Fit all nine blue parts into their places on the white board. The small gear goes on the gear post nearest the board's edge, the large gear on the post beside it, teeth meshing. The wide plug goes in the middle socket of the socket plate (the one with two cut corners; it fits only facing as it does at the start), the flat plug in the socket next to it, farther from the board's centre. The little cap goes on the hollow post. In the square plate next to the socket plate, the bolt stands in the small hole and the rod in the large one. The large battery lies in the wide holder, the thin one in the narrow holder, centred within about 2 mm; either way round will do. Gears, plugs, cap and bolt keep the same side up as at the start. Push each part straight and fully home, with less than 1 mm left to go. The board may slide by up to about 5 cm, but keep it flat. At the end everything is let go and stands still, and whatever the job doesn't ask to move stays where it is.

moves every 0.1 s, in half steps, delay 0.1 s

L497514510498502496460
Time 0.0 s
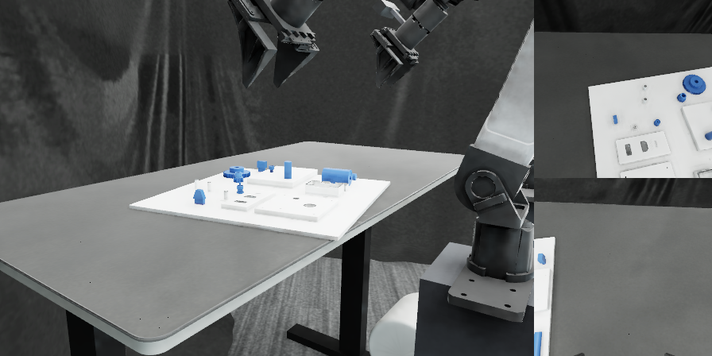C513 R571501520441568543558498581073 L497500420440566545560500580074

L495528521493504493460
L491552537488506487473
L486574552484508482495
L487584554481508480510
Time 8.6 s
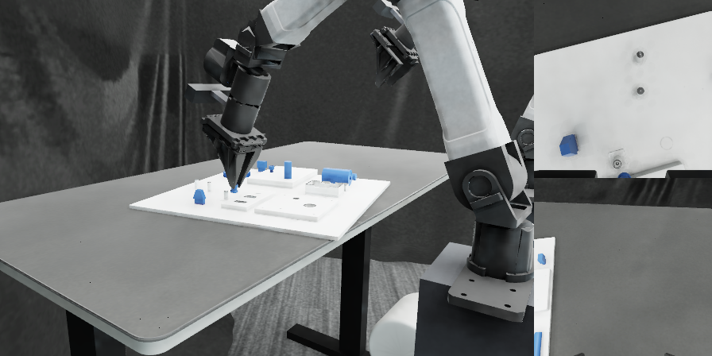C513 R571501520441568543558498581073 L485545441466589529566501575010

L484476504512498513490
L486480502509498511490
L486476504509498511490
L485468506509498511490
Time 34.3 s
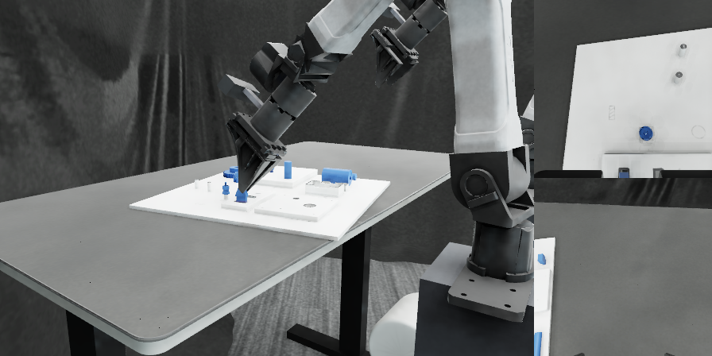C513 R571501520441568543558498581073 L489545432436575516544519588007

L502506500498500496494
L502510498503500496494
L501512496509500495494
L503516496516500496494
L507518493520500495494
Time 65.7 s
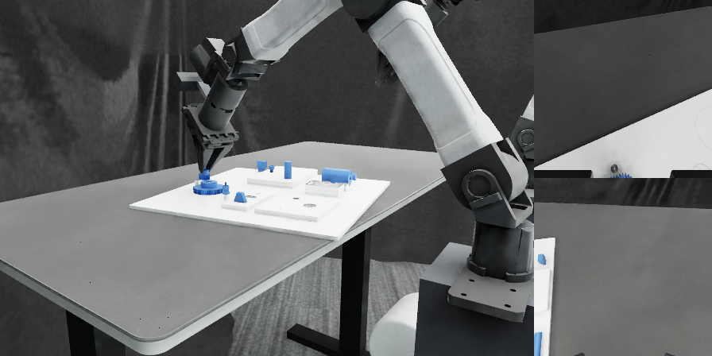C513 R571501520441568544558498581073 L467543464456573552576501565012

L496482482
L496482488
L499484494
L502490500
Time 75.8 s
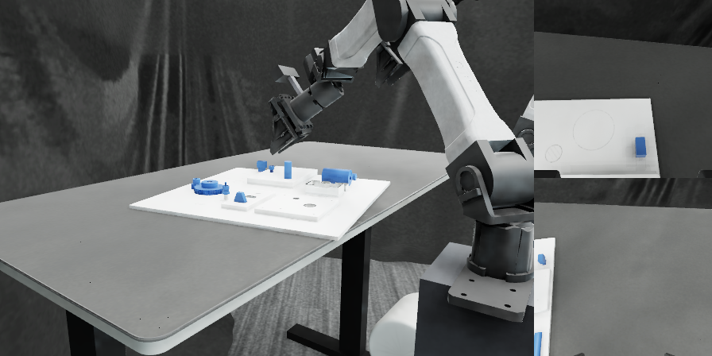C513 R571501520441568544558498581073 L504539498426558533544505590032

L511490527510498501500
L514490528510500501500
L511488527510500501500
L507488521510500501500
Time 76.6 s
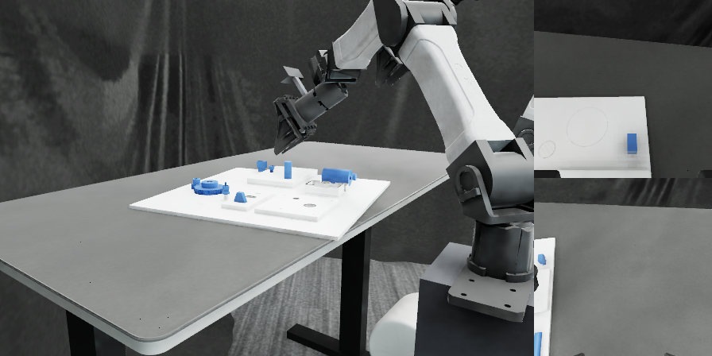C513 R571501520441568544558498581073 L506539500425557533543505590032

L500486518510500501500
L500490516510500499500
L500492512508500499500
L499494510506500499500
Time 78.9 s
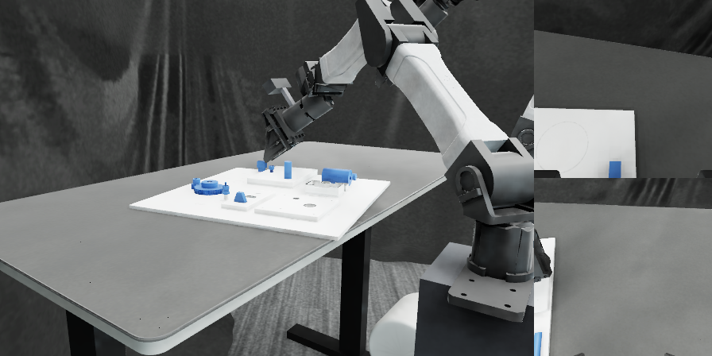C513 R571501520441568544558498581073 L500545508425556536542498591032

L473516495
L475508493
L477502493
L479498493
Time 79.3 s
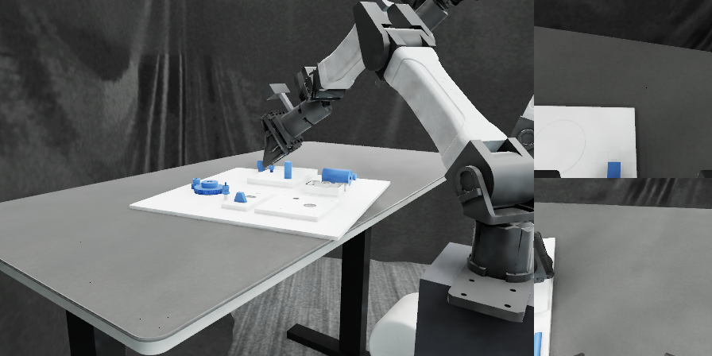C513 R571501520441568544558498581073 L499548508426557536543499590032

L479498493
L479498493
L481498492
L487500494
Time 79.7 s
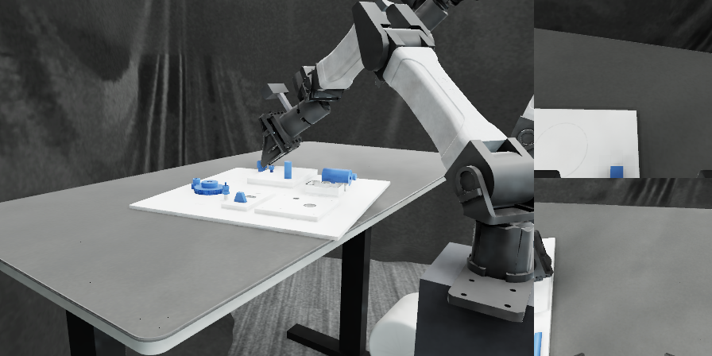C513 R571501520441568544558498581073 L497548508425556535543500590032

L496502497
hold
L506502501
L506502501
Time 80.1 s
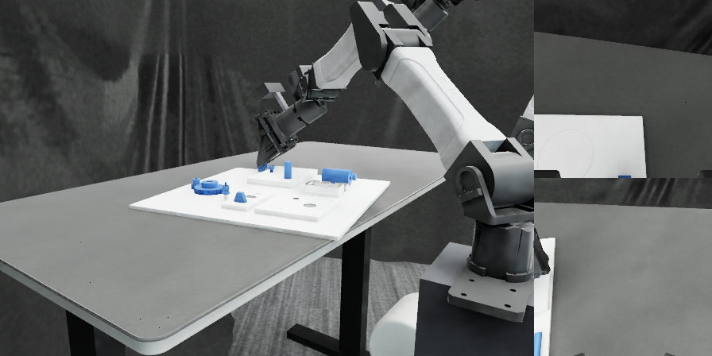C513 R571501520441568544558498581073 L496547507425556535542500591032

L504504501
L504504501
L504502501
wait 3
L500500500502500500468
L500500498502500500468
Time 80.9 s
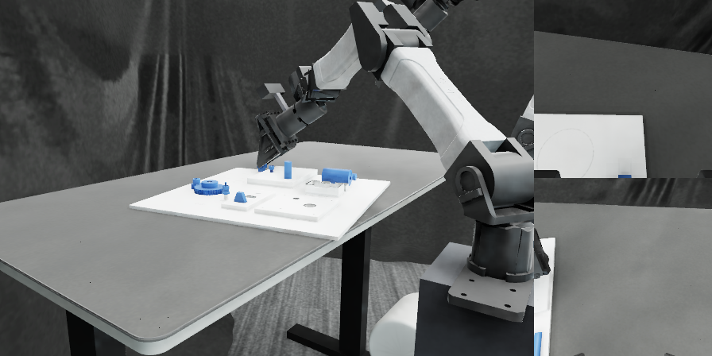C513 R571501520441568544558498581073 L496548507425556535542501591025

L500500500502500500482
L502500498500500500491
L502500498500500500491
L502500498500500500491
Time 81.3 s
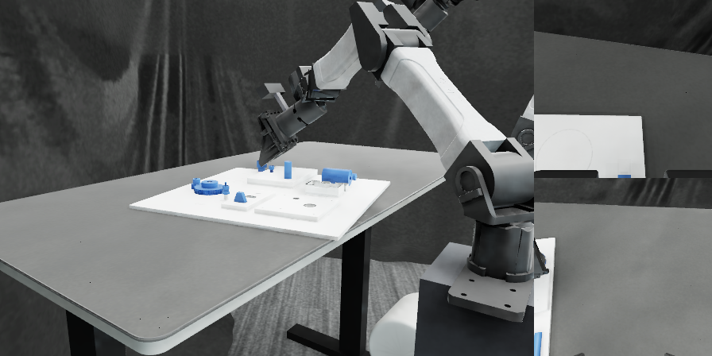C513 R571501520441568544558498581073 L496548507425556535543500590009

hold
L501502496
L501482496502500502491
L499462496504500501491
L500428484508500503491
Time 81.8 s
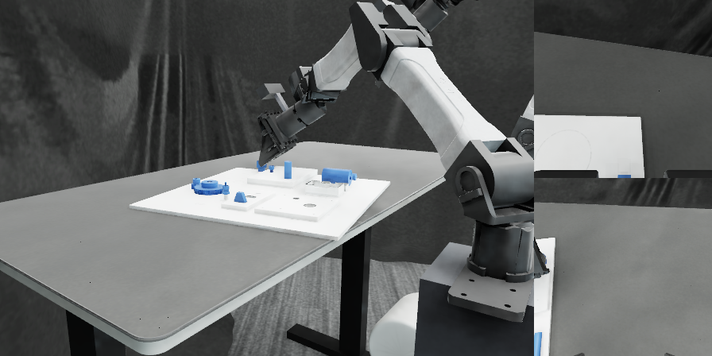C513 R571501520441568544558498581073 L496548508425555536543499590009

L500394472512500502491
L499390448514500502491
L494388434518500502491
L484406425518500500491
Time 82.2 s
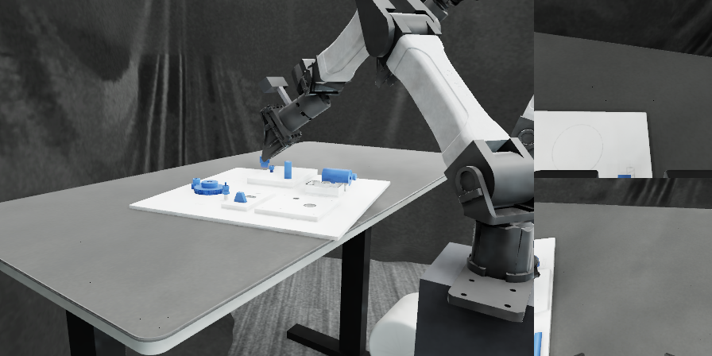C513 R571501520441568544558498581073 L498543502426556537543499590009

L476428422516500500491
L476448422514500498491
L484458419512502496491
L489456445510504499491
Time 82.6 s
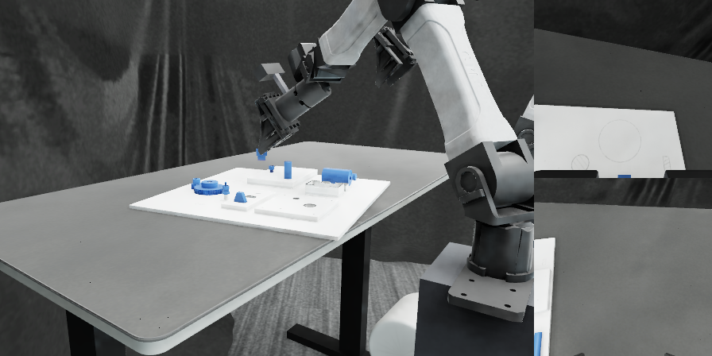C513 R571501520441568544558498581073 L496537489427557538542494591009

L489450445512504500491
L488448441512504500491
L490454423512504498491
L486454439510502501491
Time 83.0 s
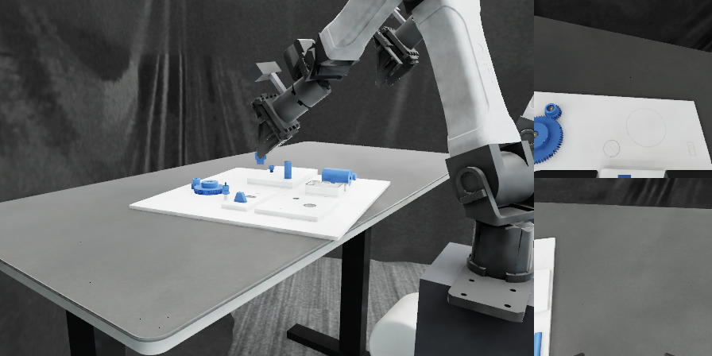C513 R571501520441568544558498581073 L495537476429560538542492590009

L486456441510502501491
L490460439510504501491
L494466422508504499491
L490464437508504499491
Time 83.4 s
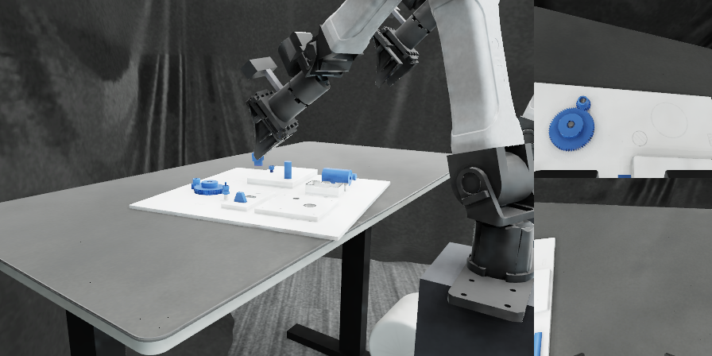C513 R571501520441568544558498581073 L494536464431561539542489590009

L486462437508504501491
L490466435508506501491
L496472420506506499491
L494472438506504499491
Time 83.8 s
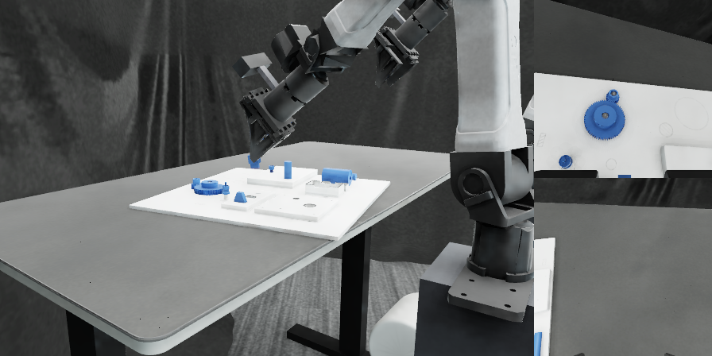C513 R571501520441568544558498581073 L493535454432562540541487590009

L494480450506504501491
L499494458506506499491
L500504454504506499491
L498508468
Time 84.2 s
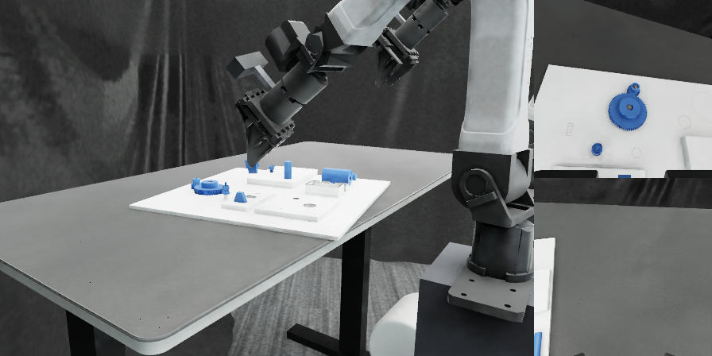C513 R571501520441568544558498581073 L492537443435564541541484590009

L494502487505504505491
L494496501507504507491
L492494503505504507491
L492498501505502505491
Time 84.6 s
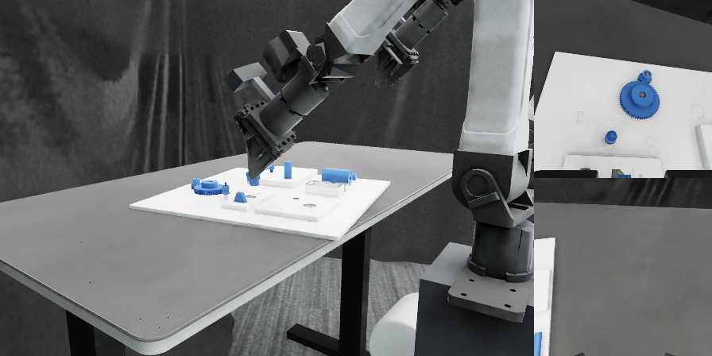C513 R571501520441568544558498581073 L493540440436564542542483589009

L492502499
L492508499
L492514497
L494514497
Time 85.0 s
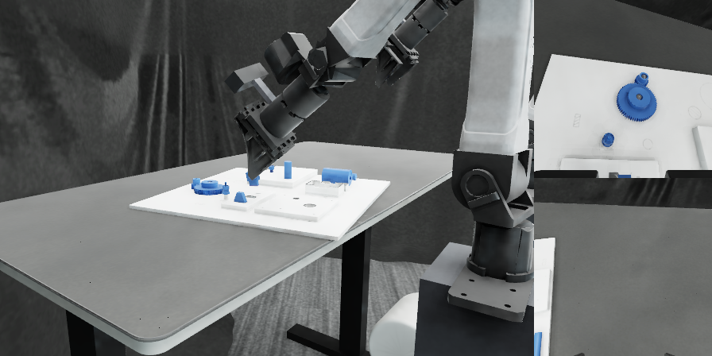C513 R571501520441568544558498581073 L492541440435562544543482589009

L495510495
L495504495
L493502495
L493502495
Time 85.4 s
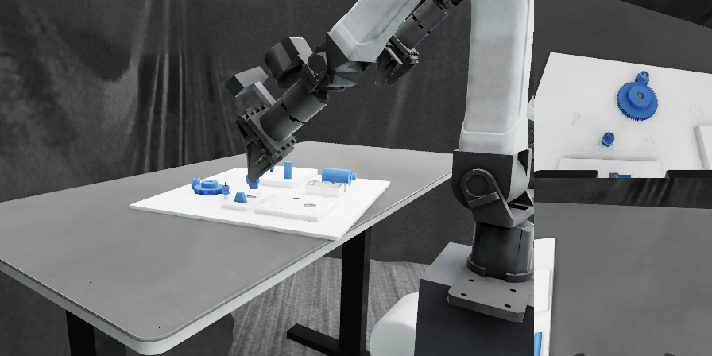C513 R571501520441568544558498581073 L492542441435562544543482589009

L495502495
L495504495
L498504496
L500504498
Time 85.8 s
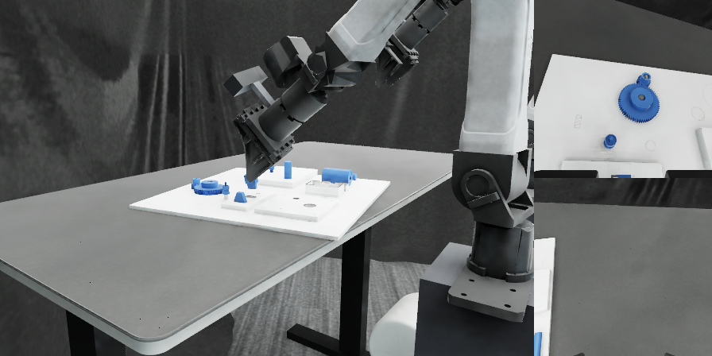C513 R571501520441568544558498581073 L492542440435562544542482589009

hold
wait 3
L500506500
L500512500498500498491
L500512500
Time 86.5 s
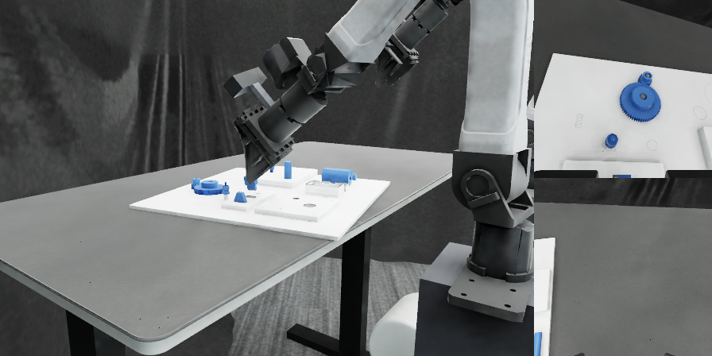C513 R571501520441568544558498581073 L492543440435562543542483589009

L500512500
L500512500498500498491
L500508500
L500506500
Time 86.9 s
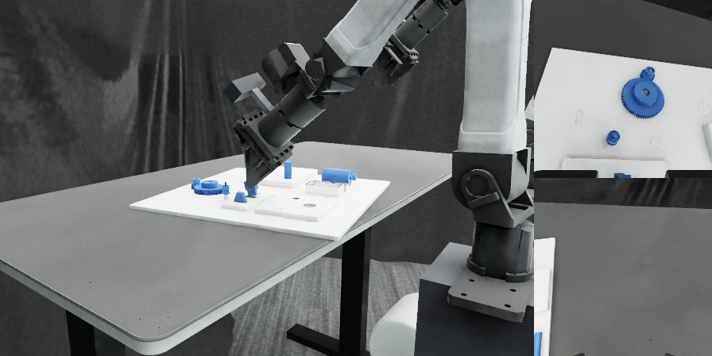C513 R571501520441568544558498581073 L492545440436564542542483589009

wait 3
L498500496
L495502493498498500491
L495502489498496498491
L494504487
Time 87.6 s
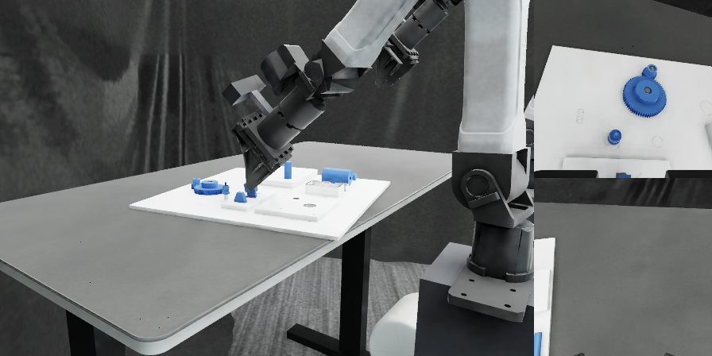C513 R571501520441568544558498581073 L492546439436564542542484589009

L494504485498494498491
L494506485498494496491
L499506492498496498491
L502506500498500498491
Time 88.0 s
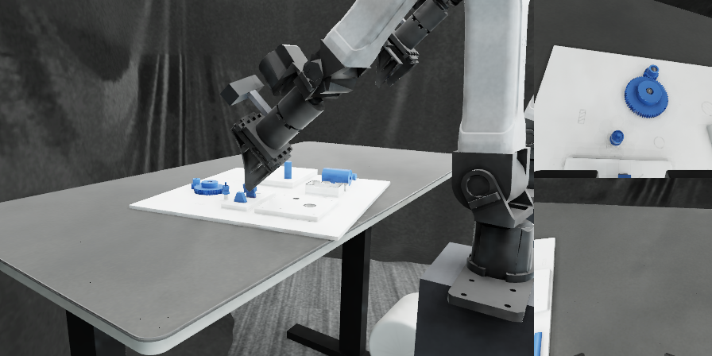C513 R571501520441568544558498581073 L491546439436564542542483589009

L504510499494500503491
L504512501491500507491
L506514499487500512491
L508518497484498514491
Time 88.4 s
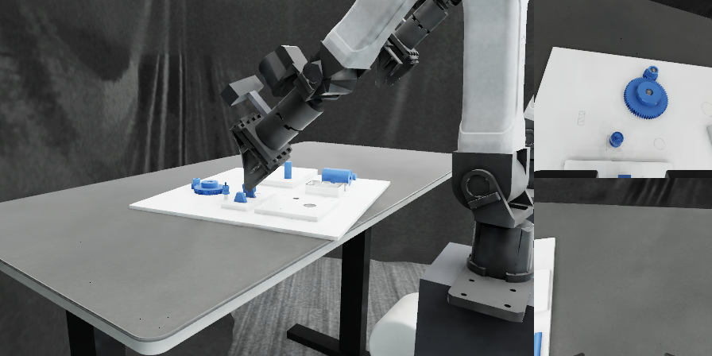C513 R571501520441568544558498581073 L491546439436564543543483589009

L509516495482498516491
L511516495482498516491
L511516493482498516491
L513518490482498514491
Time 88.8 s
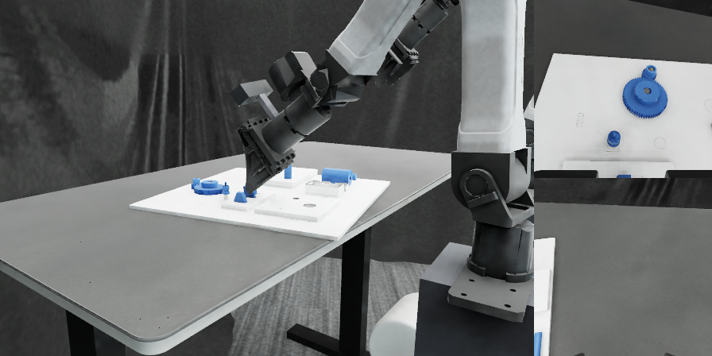C513 R571501520441568544558498581073 L491547440430560540544492589009

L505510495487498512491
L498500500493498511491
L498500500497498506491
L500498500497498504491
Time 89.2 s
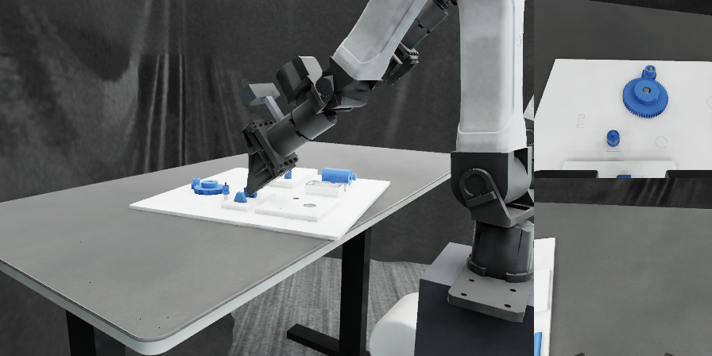C513 R571501520441568544558498581073 L491548440427557538545498589009

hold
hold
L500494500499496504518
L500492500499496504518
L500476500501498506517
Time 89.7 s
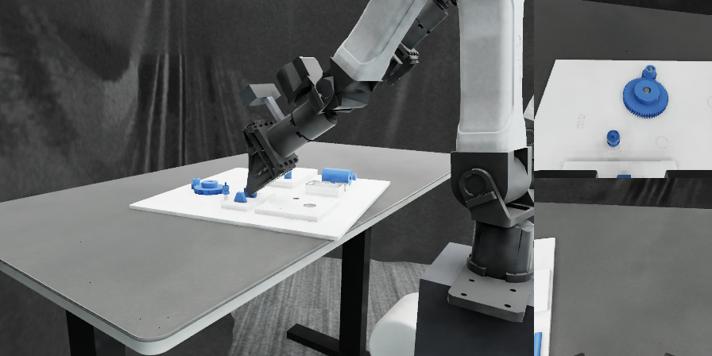C513 R571501520441568544558498581073 L491548440427557538545499589010

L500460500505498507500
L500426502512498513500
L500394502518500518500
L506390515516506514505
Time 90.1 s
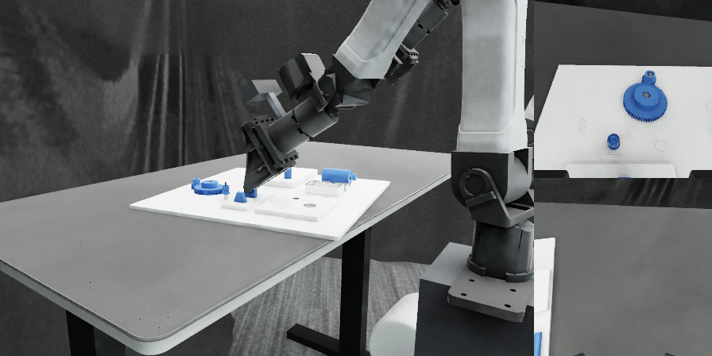C513 R571501520441568544558498581073 L491546440425555537544499590027

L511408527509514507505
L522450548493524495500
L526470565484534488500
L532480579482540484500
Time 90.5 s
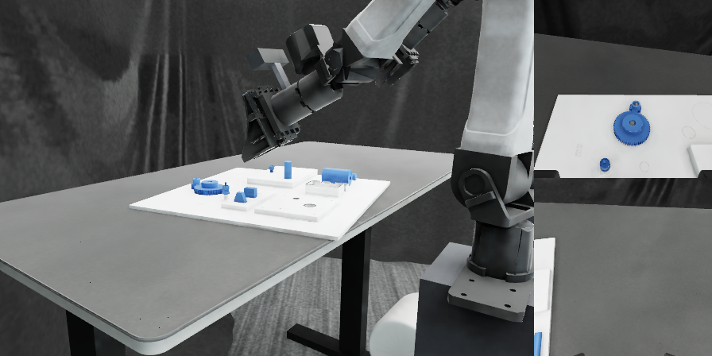C513 R571501520441568544558498581073 L491531445424547544548497587032

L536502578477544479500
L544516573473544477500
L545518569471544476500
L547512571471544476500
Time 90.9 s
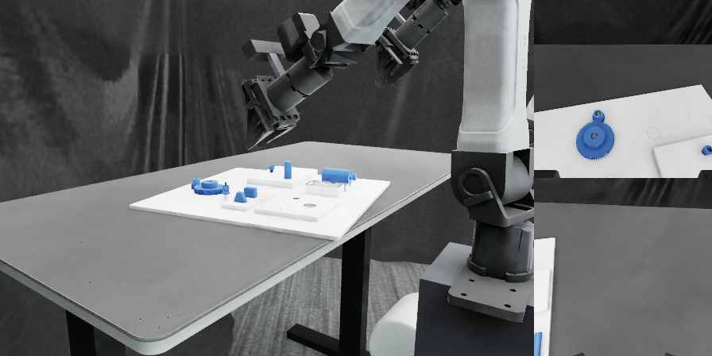C513 R571501520441568544558498581073 L493530457436555553564500577032

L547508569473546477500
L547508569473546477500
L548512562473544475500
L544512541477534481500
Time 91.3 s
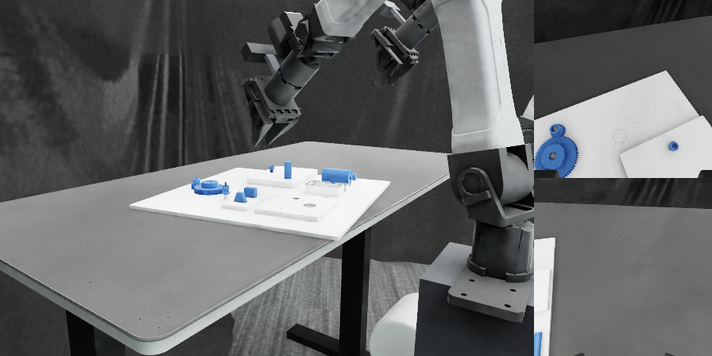C513 R571501520441568544558498581073 L496530470451566557578503563032

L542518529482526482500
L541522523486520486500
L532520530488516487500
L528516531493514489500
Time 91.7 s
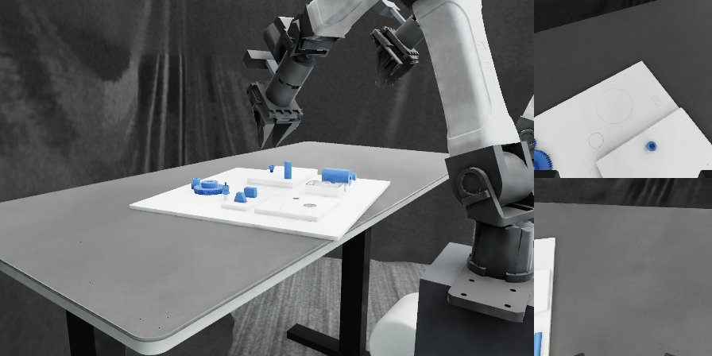C513 R571501520441568544558498581073 L500533476461573557584503554032

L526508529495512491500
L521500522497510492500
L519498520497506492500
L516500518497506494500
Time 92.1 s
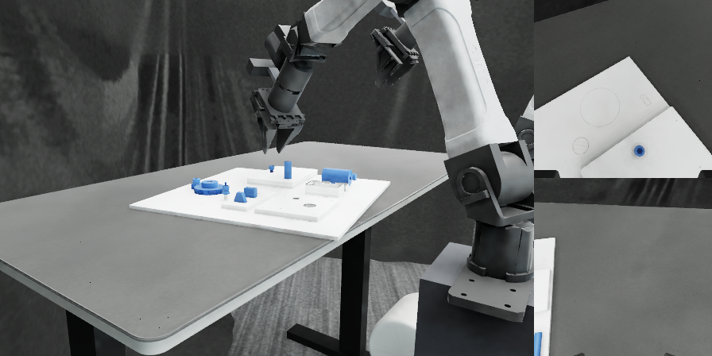C513 R571501520441568544558498581073 L502536480465575556586503550032

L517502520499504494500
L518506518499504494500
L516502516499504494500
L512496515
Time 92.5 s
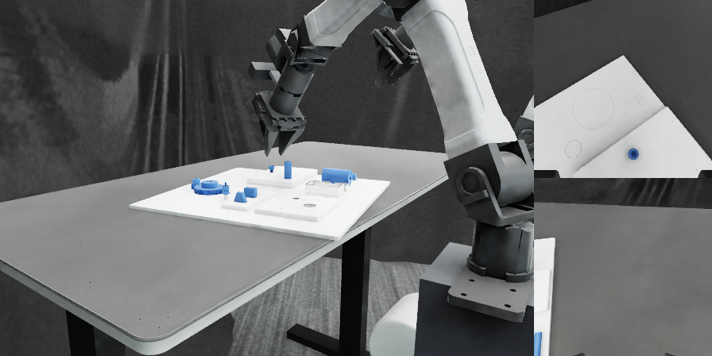C513 R571501520441568544558498581073 L503538482466576556587503549032

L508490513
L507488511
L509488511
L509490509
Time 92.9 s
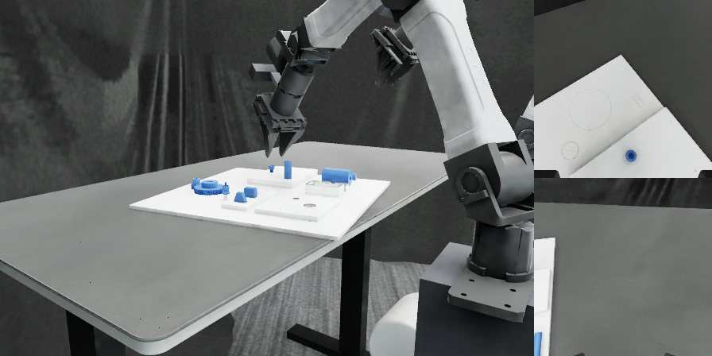C513 R571501520441568544558498581073 L503538483467576556587503549032

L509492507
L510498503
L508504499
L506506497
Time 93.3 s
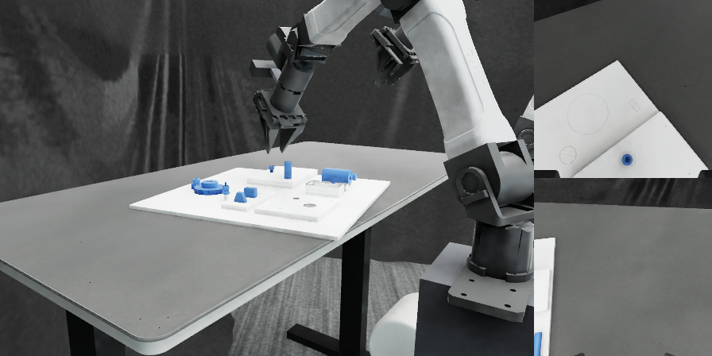C513 R571501520441568544558498581073 L504536484468576557588502548032

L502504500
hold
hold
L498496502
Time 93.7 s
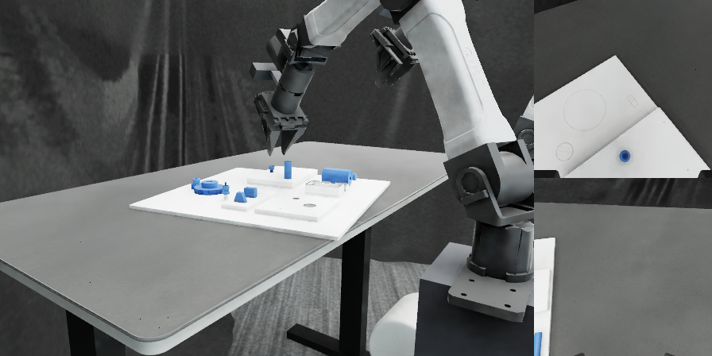C513 R571501520441568544558498581073 L504537483469577556588501547032

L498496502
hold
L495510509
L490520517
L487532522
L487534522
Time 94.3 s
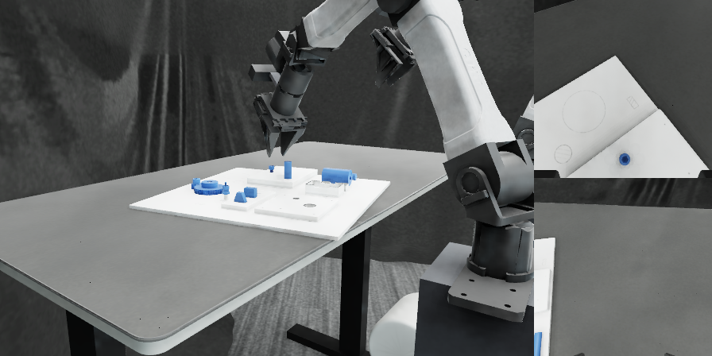C513 R571501520441568544558498581073 L504539484469577556588500548032

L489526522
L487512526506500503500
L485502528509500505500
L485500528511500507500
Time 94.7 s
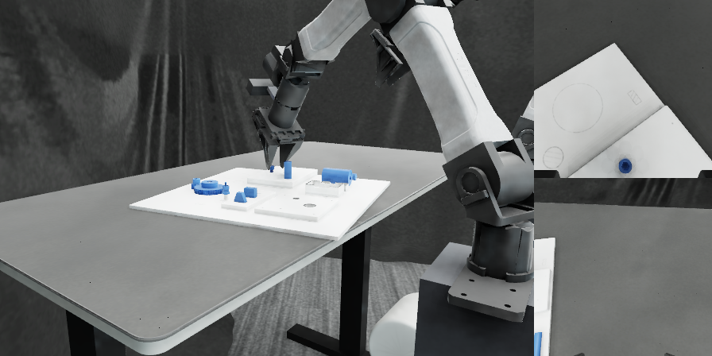C513 R571501520441568544558498581073 L503545485471580553588500548032

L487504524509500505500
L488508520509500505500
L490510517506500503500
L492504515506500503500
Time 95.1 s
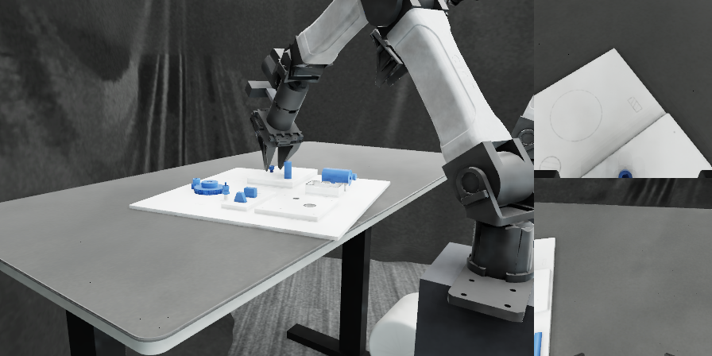C513 R571501520441568544558498581073 L502547487470579554588500548032

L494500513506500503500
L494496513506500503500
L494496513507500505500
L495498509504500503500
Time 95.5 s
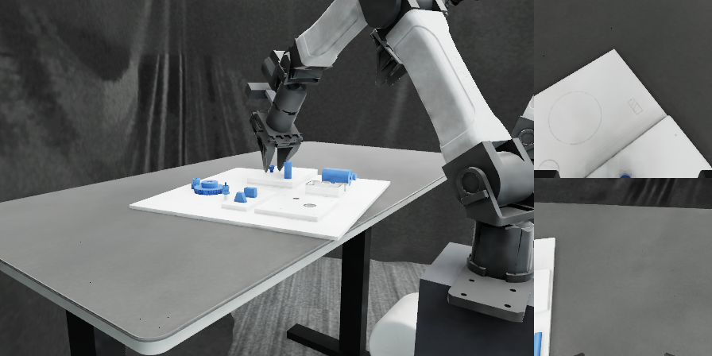C513 R571501520441568544558498581073 L502547488470578555588500548032

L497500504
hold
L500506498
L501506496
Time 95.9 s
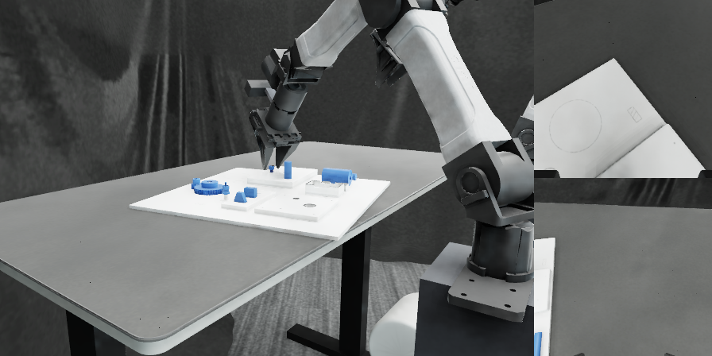C513 R571501520441568544558498581073 L501546489469576557588500548032

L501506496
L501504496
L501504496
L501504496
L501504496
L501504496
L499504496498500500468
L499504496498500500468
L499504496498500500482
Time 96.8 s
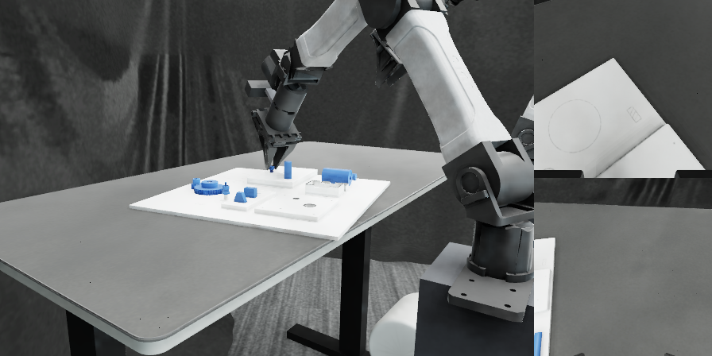C513 R571501520441568544558498581073 L501546489469576557588500548014

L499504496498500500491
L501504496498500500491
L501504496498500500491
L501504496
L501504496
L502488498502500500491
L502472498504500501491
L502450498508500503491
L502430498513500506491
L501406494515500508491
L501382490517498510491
